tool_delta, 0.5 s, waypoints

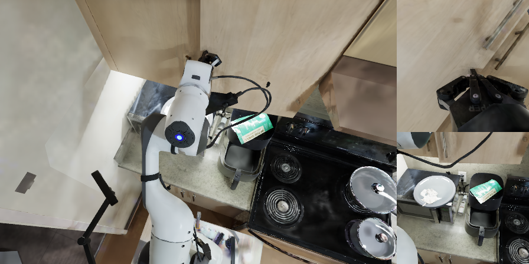R 24 575 535, 19 28 94, -78 62 -2, 0. Camera 1474, 0 91 42, 100 0 0

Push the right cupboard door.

R494499523501501495499
